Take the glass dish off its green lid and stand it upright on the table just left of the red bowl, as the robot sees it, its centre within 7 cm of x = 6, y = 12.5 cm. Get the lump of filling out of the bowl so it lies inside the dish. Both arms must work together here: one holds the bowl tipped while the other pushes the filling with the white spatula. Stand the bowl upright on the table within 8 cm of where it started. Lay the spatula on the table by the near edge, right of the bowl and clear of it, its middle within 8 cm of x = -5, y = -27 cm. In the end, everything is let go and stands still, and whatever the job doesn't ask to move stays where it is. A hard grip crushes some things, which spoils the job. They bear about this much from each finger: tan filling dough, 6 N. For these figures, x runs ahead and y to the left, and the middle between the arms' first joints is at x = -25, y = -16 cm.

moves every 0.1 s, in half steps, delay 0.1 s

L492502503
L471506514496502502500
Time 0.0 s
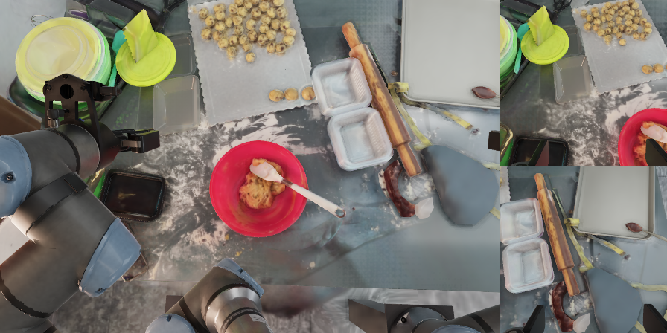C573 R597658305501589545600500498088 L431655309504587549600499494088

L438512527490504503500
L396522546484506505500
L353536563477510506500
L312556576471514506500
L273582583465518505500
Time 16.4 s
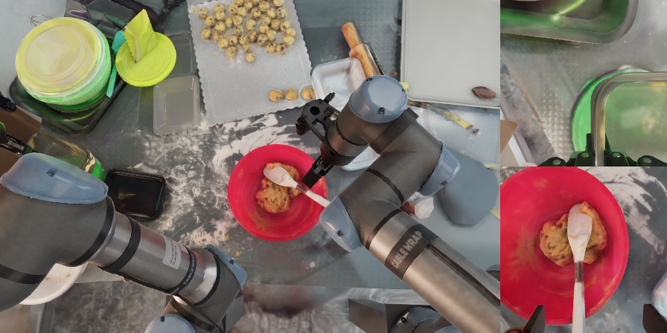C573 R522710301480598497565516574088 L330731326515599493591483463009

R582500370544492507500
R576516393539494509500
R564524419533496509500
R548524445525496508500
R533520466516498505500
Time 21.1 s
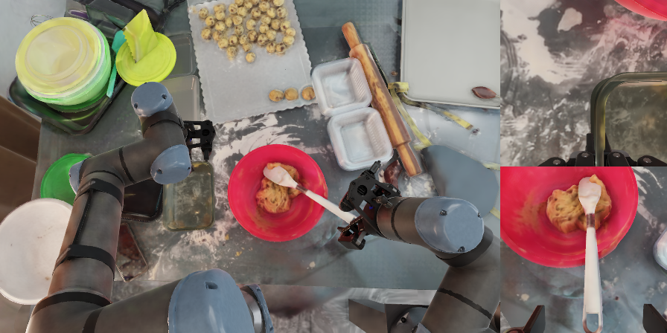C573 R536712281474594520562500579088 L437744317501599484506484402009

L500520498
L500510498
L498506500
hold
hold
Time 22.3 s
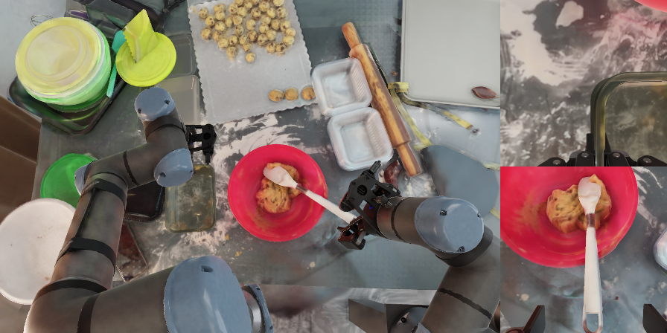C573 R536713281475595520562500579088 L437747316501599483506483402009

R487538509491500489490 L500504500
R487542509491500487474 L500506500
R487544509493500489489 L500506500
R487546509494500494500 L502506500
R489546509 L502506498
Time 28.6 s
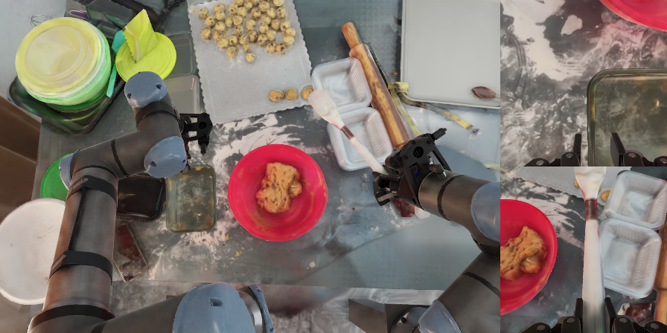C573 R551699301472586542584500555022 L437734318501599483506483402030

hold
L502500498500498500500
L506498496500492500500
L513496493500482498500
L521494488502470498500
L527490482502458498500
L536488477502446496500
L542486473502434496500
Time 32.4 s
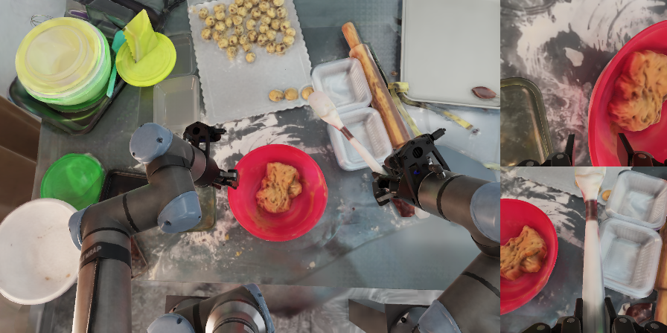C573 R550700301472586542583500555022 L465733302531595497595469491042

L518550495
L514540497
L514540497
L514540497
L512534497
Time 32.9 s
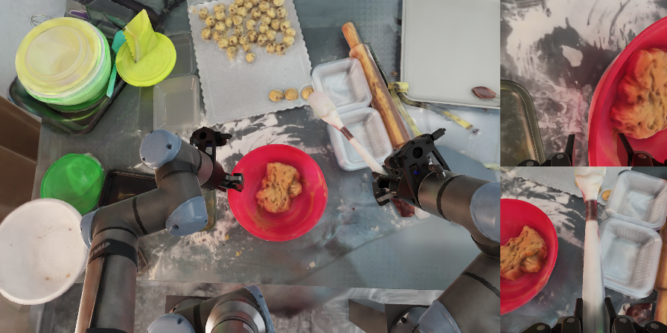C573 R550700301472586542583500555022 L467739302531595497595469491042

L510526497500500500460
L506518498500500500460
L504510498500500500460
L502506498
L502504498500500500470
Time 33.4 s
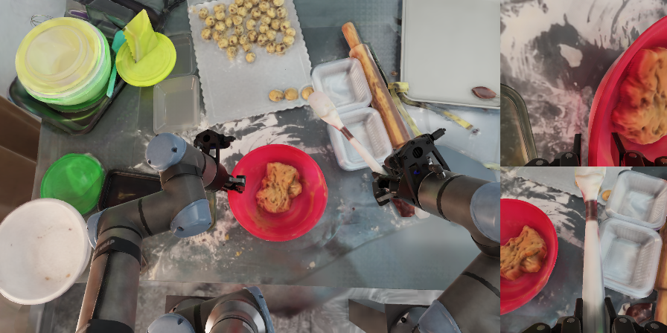C573 R550700301472586542583500555022 L468742301531595497595469491015

L502504498500500500485
L502502498500500500493
L500502498500500500493
L500500498500500500493
hold
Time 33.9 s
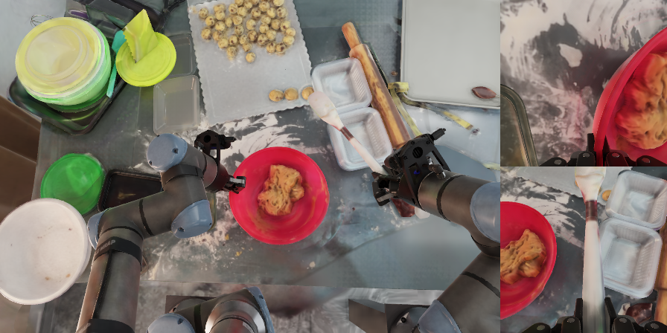C573 R550700301472586542583500555022 L468742301531595497595469491008

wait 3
L500488500
L500476500
L500464500
L498454504
L498448504
L500446504
L500446504
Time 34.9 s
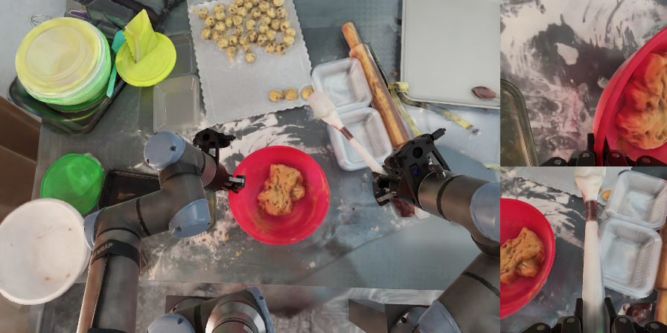C573 R550700301472586542583500555022 L468737301531595497595469491008

L500446502
L500456502
L498468502
L498478502
L498486502
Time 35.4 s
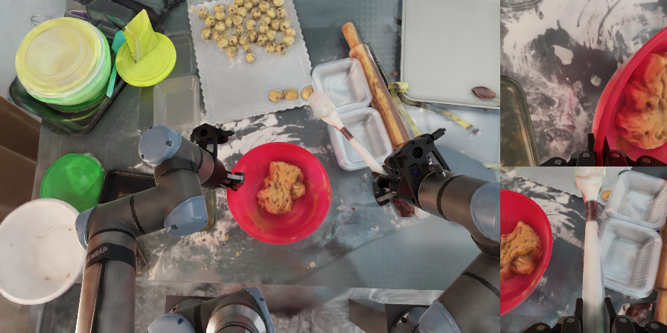C573 R550700301472586542583500555022 L468731301531595497595469491008

L498490504
L498494504
L498494504
L498496504
L500496502
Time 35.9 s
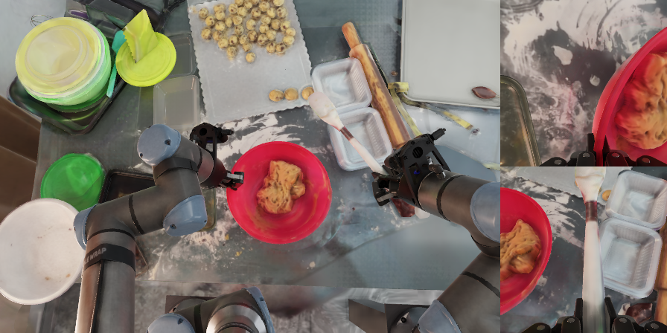C573 R550700301472586542583500555022 L468730301531595497595469491008

hold
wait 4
L488496503502496500493
L451478514506490504493
L394452528513480513493
L329420533520468522493
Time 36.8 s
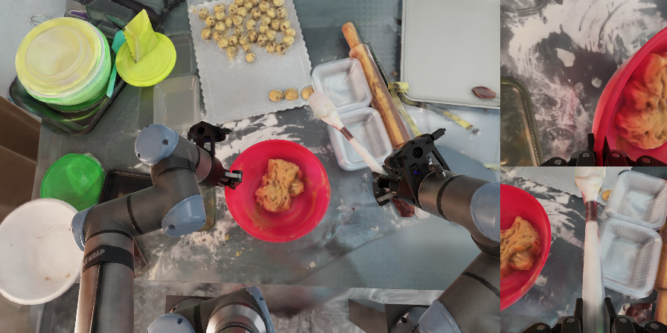C573 R550700301472586542583500555022 L465729302530595499595470492008

L269388529526456532493
L304404517522462526493
L274386495524456534493
L256370466521450540493
L302394465516460533493
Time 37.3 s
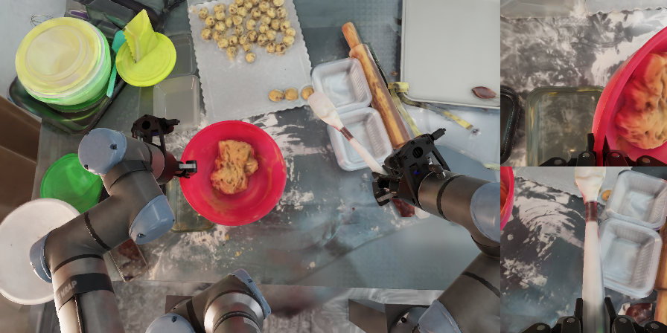C573 R550700301472586542583500555022 L434713305514598516598485510008

L290378436515454537493
L294372412513452539493
L341398424510462533493
L348396408508460533493
L374408408504464530493
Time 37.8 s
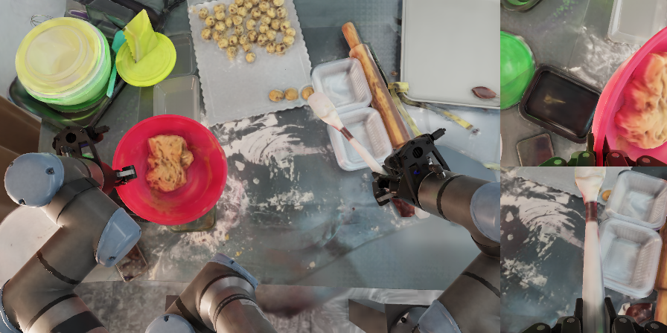C573 R550700301472586542583500555022 L405696296491597523595502532008

L400424418502470524493
L430446441501478518493
L459466463499486512493
L477482480500492506493
L489492489
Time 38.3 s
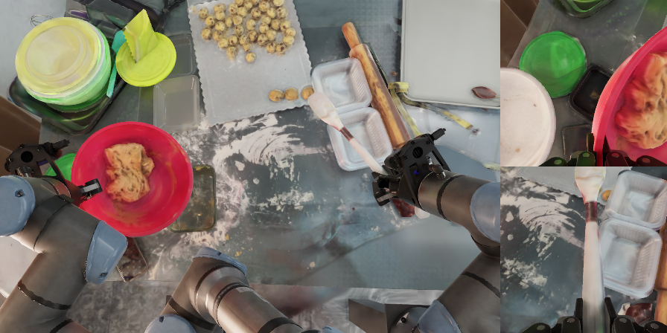C573 R550700301472586542583500555022 L393687286478595522589511543008

L494496496
L496498498
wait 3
L498504500501502512493
L494506500504502522493
L494508502504502530493
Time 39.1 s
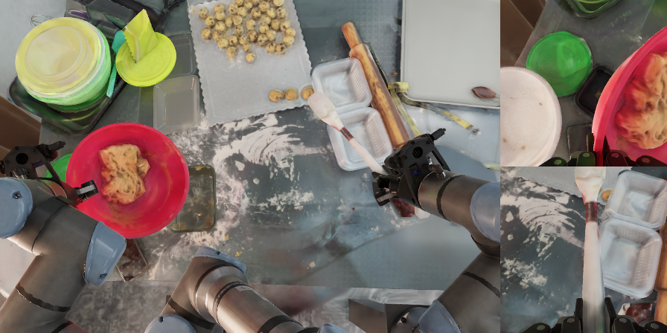C573 R550700301472586542583500555022 L392686285475594522589513544007

L492510501505500535493
L492510501505500535493
L492510501505500535493
L494508502506500533493
L494508502504500530493
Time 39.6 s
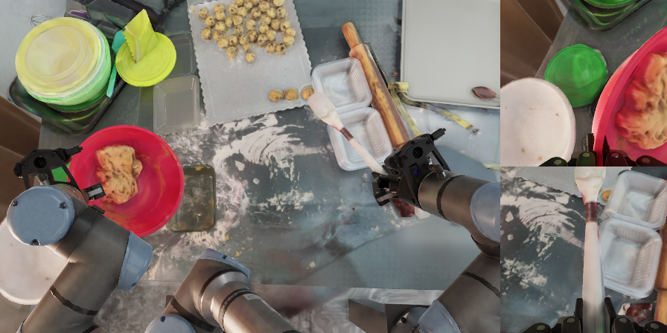C573 R550700301472586542583500555022 L390687286458588525585528545008

L496508502504500528493
L496508502504500526493
L496506500504500526493
L496506500504500524493
L496506500504500524493
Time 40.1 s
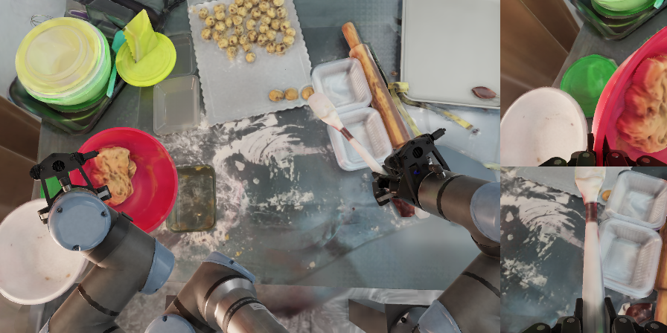C573 R550700301472586542583500555022 L389688286446580526580539546008

L496506500504502524493
L496506502504502524493
L496506502504502526493
L494508502504500526493
L496506500502500520493
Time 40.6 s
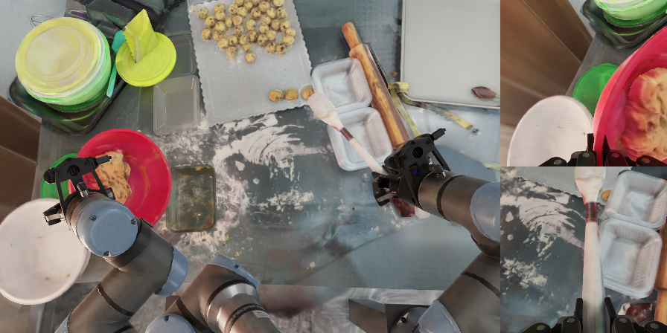C573 R550700301472586542583500555022 L388689286436572528575548546008

L498506500501500512493
L500504500502500506493
L500504500
L502504500
hold
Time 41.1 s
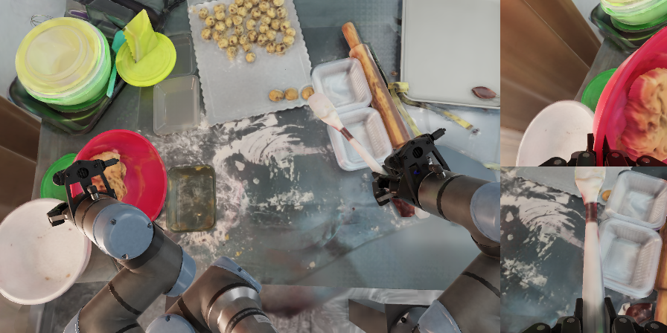C573 R550700301472586542583500555022 L388689286432568529572551547008

hold
hold
R496498502498498500490
R488488505496494498490
R471474512494488496490
R452458521493482491490
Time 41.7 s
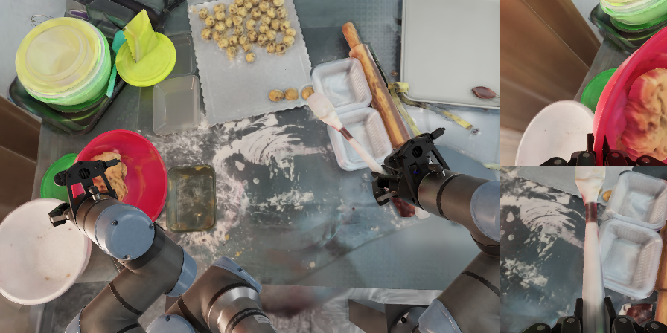C573 R550699301472587541583500556022 L388690286432568529572551547008

R432442529489474487490
R411428535487466485490
R392416544483458483490
R374410551481450481490
R357406558479444480490
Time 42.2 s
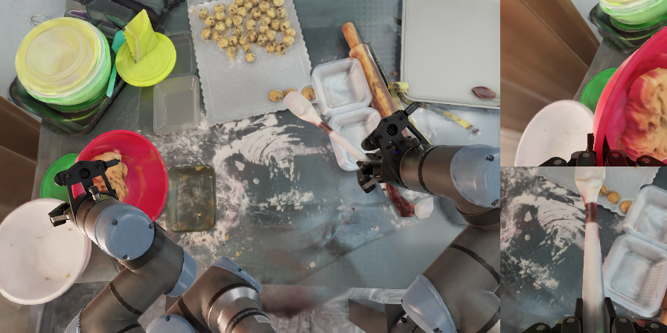C573 R538688306473591531572498569022 L388690286433568529572551547008

R343406560477440480490
R333410564475436482490
R323416565473434484490
R319426565471432486490
R315436562471432488490
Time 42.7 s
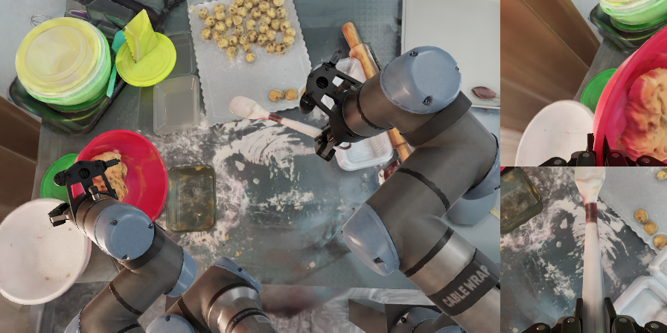C573 R513674316475596511547502588022 L388690286433568529572551547008

R315450560469432492490
R319464555468434494490
R326478549468436496490
R336490542470438498490
R349500535472442500490
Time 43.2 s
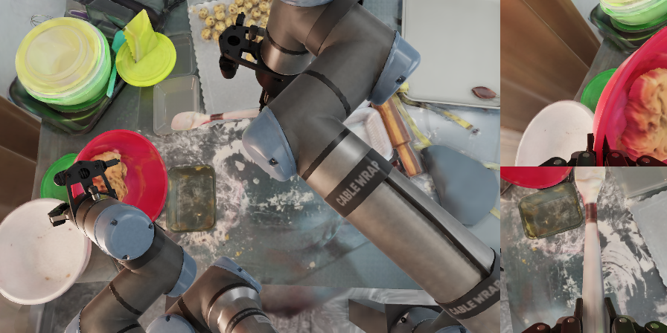C573 R486668324479597487514516598022 L388689286433568529572551547008

R362510528474448502490
R378516523474454504490
R395520516478460504490
R411522511480466504490
R431522507484472503490
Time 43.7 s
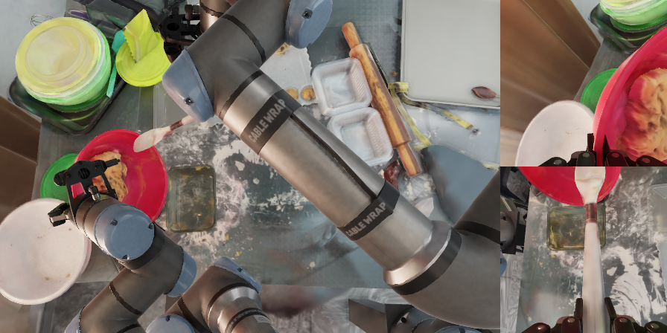C573 R467669328483594470489529595022 L388689286433568529572551547008

R450518504488480503490
R468514502492488501490
R482508501496494502490
R490506499
R494504500
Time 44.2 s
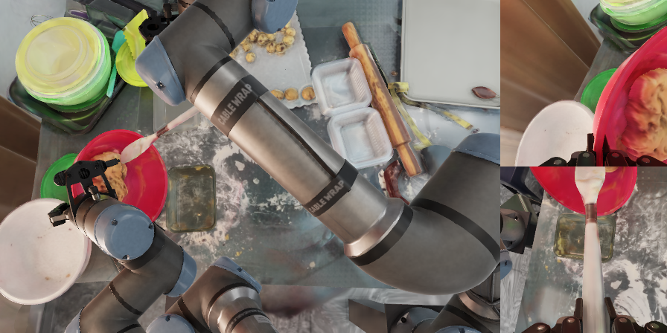C573 R461671329485592464482533593022 L388690286433568529572551547008

R496504500
hold
hold
hold
hold
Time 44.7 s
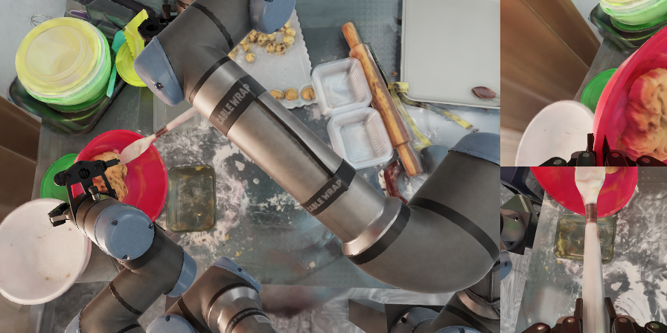C573 R461671329485592464481533593022 L388690286433568529572551547008

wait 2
R490502493
R481506489 L500502500
R471508484498500502490
R465512481 L500504500
R461514479498502504490
R459516479 L498504502
R461514479
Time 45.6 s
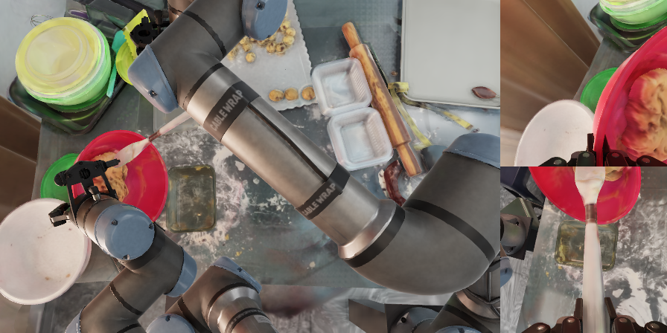C573 R456672326483592464481533592022 L388690286433568529572551547008

R461514479500502504490 L500502502
R461512479 L500502500
R459512479498502504490
R460512477 L500502500
R458512477498502506490 L500502500
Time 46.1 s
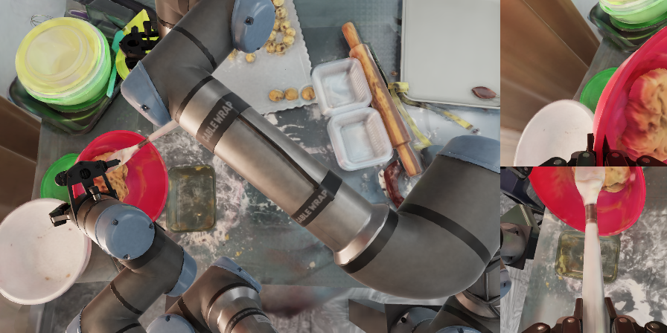C573 R450674323481591463481533592022 L388691286433568529572551547008

R458514477 L500502500
R461514479 L500504500
R463520487 L500504500
R464524493 L500506500
R466530499 L500506500
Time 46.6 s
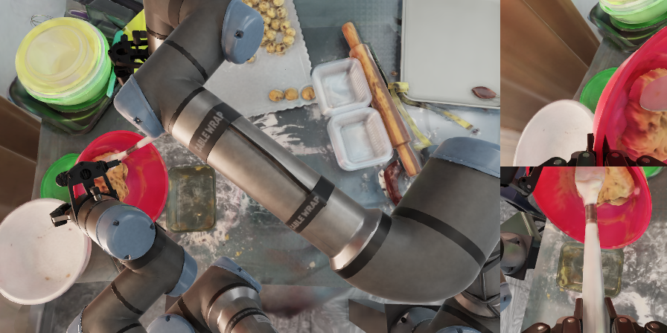C573 R444676321479591463481533592022 L388691286432568529572551547008

R466534501 L500506500
R478536502 L502504500
R490540501 L502502500500500502493
R502542498 L504502500
R510548497 L504500498500500504493
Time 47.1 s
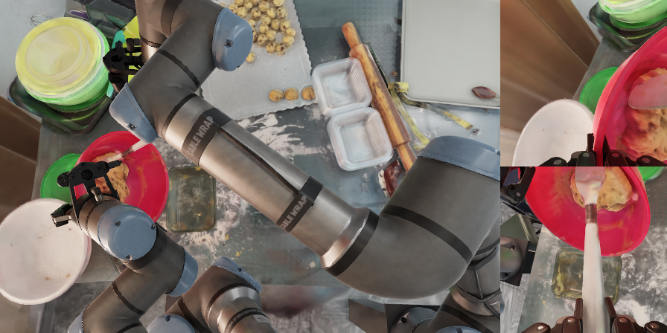C573 R440682321479590463481534592022 L388692286432568529572552547008

R514546497 L506500498
R516540497 L506500498500500504493
R524534498 L514494499501500510493
R532528496 L520488498503500514493
R540522495 L526482496503500518493
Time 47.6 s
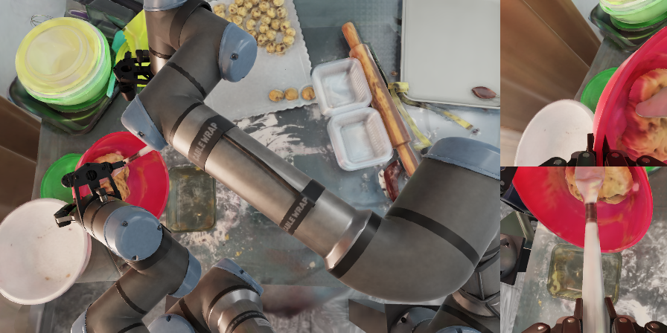C573 R442689320479590463481534592022 L389692286430565529570554547008

R545520493 L533478494502500520493
R542516495 L531478494502500520493
R544514495502502504490 L531478494502500520493
R544512495502500506490 L530480496503500518493
R547512493501500508490 L530480496505500518493
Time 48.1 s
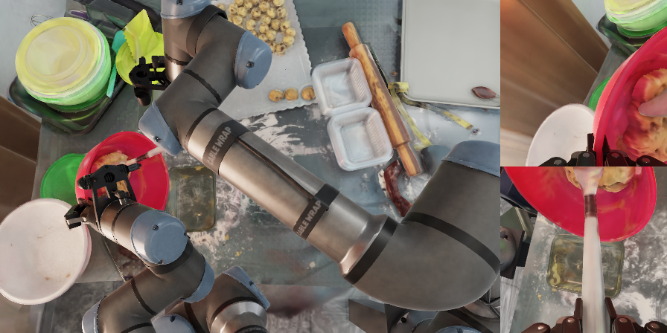C573 R448692319479590463481534592022 L394689285424557530564560548008

R547512493501500510490 L530482496505500518493
R540510495501500510490 L526484496503500516493
R542508495501500510490 L522488496503500514493
R542508495501500508490 L518490497501500510493
R545506493501500508490 L516492497501500510493
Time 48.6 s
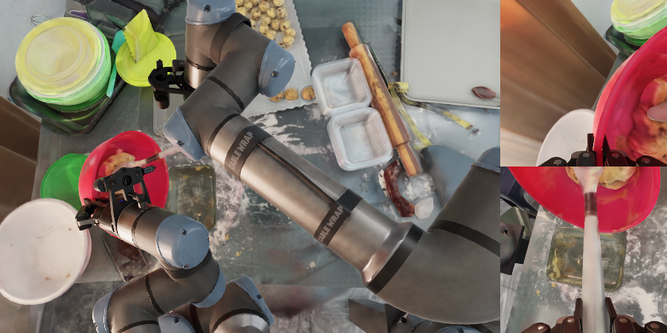C573 R455694318474589463479532592022 L398686284419550531559565549008

R547506493501500508490 L514492497501500508493
R549506494501502508490 L514492497501500508493
R547506493501502508490 L514492497501500508493
R549506494502502506490 L510494499
R549504494 L506496498
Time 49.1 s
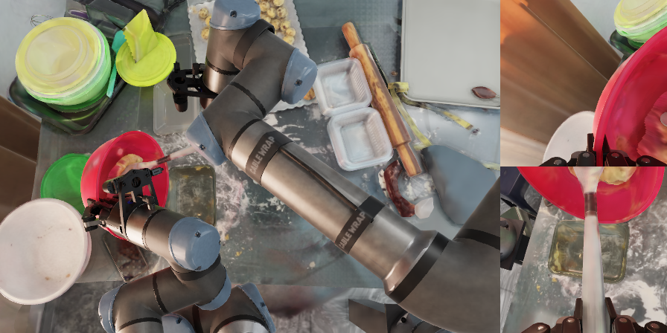C573 R461696317471589464478531593022 L400685284417546531556567549008

R551502494 L504498500
R551502492
R551502492
R543500493
R543502493
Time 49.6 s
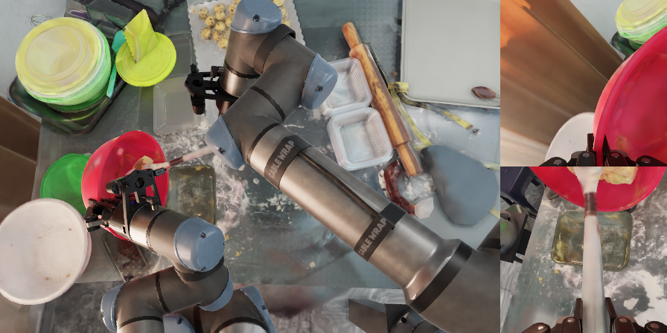C573 R468696316470588464478530593022 L401685284417545531555567549008

R542502495
R547504493
R549504494
R551506494
R545504493
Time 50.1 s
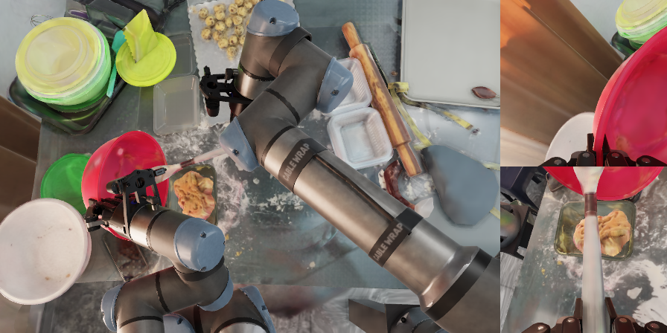C573 R475697315470588464478530593022 L401685284417545531555567549008

R538492497 L500488500
R530478498 L500476500
R526468502 L500464500
R524460502 L500456500
R522454504 L500452500
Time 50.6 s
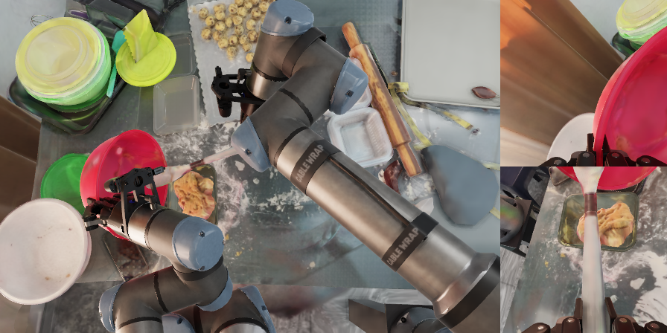C573 R479696315470588464478530593022 L401682284417546531555567549008

R522450504 L500450498
R522450504 L500450498
R522450506 L500450498
R518460503 L500460498
R514470503 L500472500
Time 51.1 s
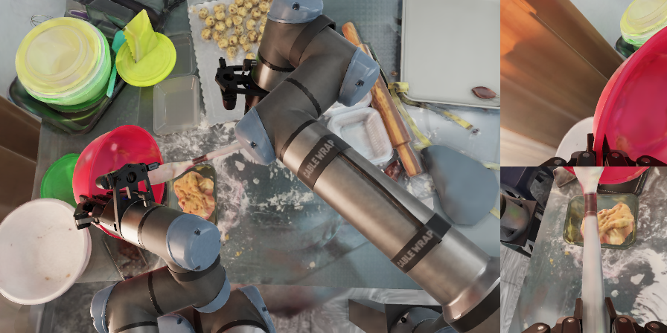C573 R482689315470588464478530593022 L401675284417546531555567549008

R508480503 L500482500
R506488502 L500490500
R504492500 L500494500
R504494500
R502494500
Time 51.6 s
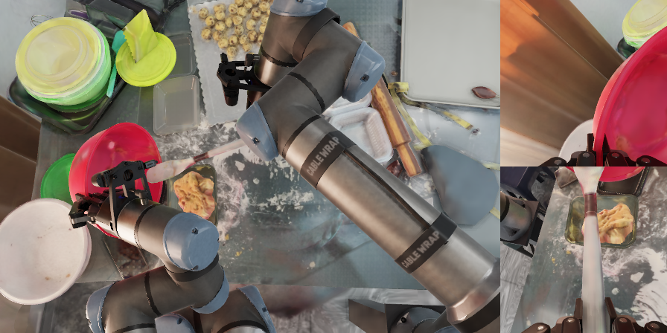C573 R483687316470588464478530593022 L401673284417546531555567549008

R502496500
hold
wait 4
R504506500
R518516499502498502490
R542534497504498504490
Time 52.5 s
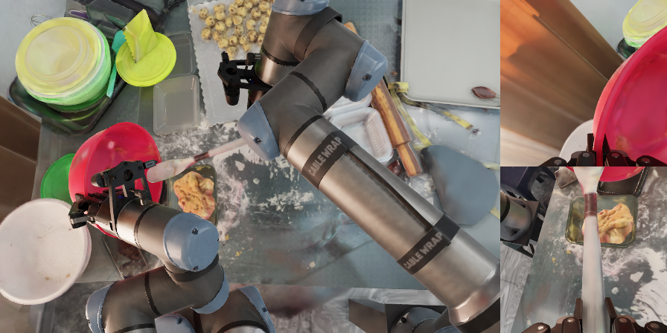C573 R484686316470588464478530593022 L401672284417545531555567549008

R573556493506498506490
R601578488507500509490
R630600476511500509490
R655620461513500511490
R677636445515500511490
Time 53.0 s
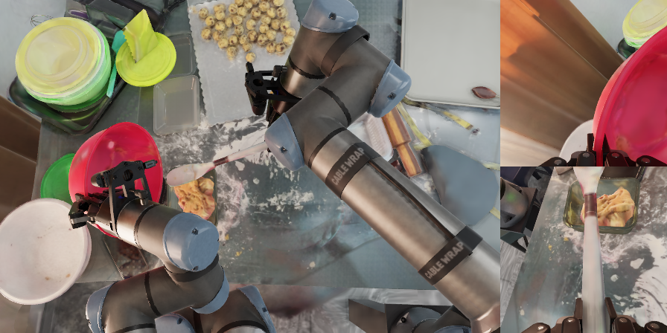C573 R497697314466588468477525594022 L401672284417545531555567549008

R694650426517498511490
R653618437513498509490
R658624420515498509490
R662630402515500509490
R675642381517500509490
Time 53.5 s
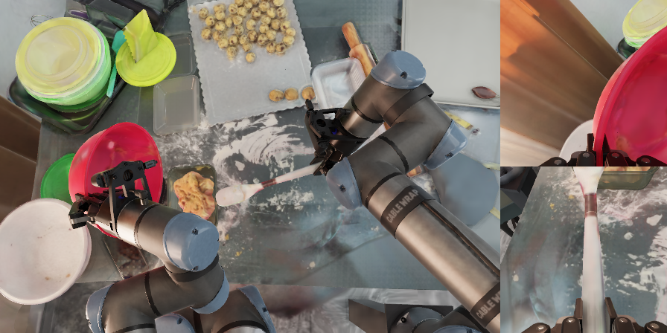C573 R523716304462589475475516595022 L401673284417545531555567549008

R638614400514500507490
R639616386516500507490
R634616376516498507490
R635618364516498507490
R629616359516498505490
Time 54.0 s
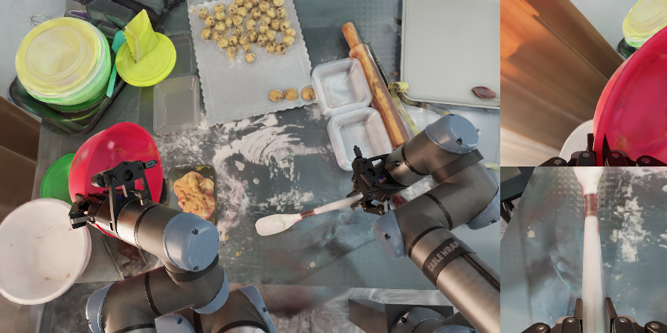C573 R545735287458589482474507596022 L401673284417545531555567549008

R612604364514500505490
R591588382512500503490
R567564411508500503490
R543542441
R525524466
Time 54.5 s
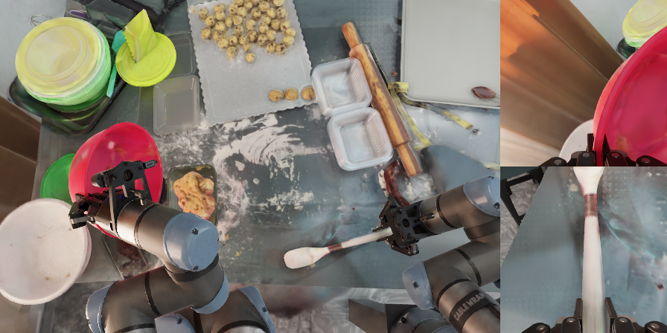C573 R559748270456589488474501596022 L401673284417545531555567549008

R511514481
R505508490
R502504494
R500502496
hold
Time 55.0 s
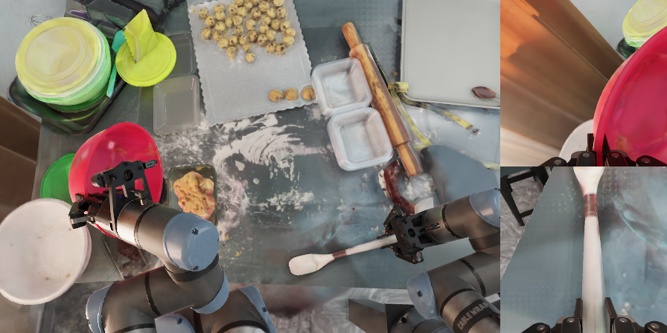C573 R561750268456589488474500596022 L401673284417545531555567549008

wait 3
L502502504498502498493
L508504521496506494493
L517508543491512487493
L531512568484520479493
L547518594478528470493
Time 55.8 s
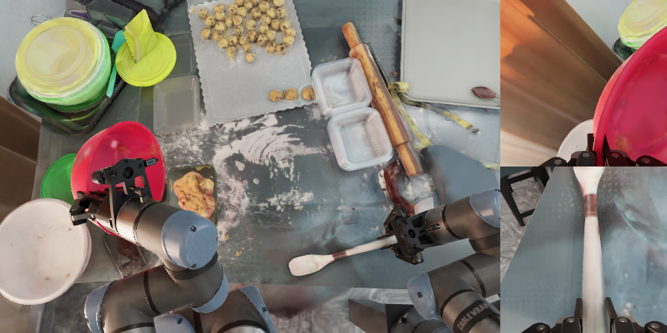C573 R561750267456589488474500596022 L402673287419549533559567546008

L566524613473534462493
L585530625467540453493
L607534630462544445493
L629536626459546437493
L650534617455546430493
